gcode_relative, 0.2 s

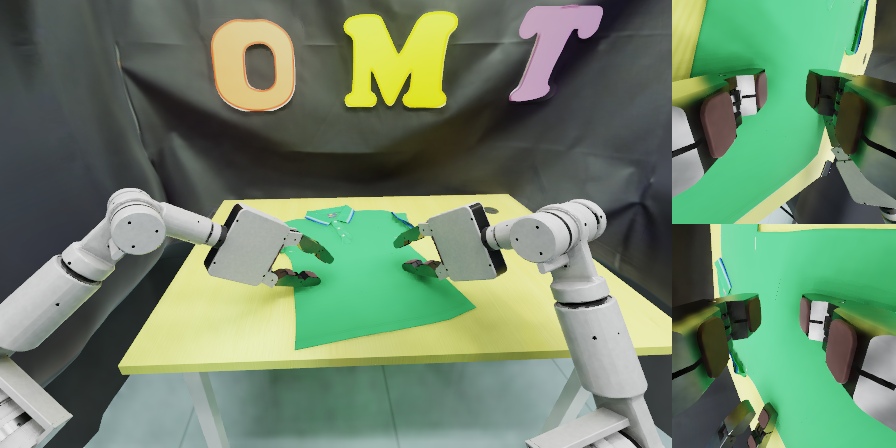R 787 -189 37, 69 40 -61, -52 -32 -79, 57. L 725 42 35, 43 -67 -61, 32 -52 79, 58. Base. Camera 53 0 533, 88 0 -48, 0 -100 0

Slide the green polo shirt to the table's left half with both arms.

T1 G91 G1 X-6.9 Y46.4 Z0.1 A0.4 B0.4 C0.8 S57.8
T2 G91 G1 X-0.9 Y44.8 Z-0.1 A0.2 B-0.2 C-0.1 S58.0
